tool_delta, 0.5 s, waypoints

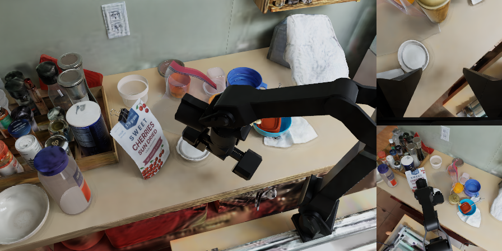R 77 647 428, 1 97 23, 82 12 -56, 85. Camera 712, 0 77 64, 100 0 0

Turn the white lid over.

R503520486515499474501
